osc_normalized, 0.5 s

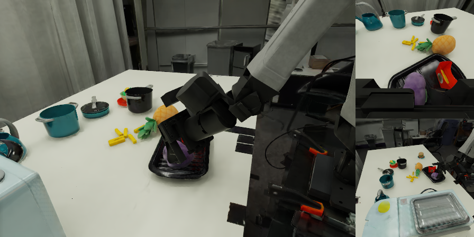R 362 123 43, 78 -9 -62, -11 -99 1, 74. Camera 103 480 380, 53 -71 -47, -81 -58 -4

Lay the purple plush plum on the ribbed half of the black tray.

[0.006, 0.005, 0.433, 0.142, -0.273, 0.002, -1.00]
